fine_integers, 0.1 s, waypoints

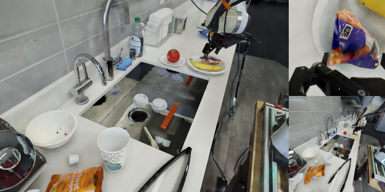R 396 -490 221, 14 -22 -97, 50 86 -12, 89. Camera 272 604 695, 35 -71 -61, -88 -48 6
39647,-49015,22122,7411,28466,-2655,8856

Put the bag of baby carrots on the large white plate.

39592,-48716,30160,7441,28404,-2543,8859
